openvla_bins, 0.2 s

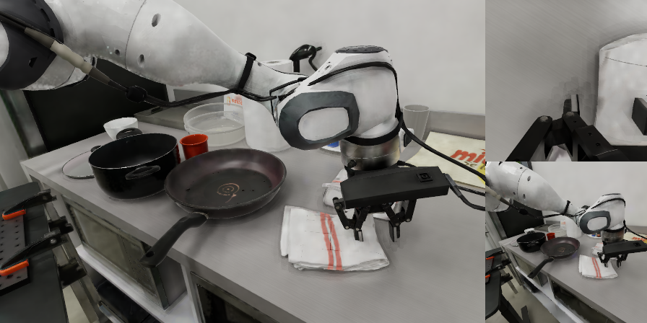R 252 142 543, 26 88 40, -96 18 22, 54. Camera 408, -9 -89 -44

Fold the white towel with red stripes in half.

124 130 127 129 125 132 158
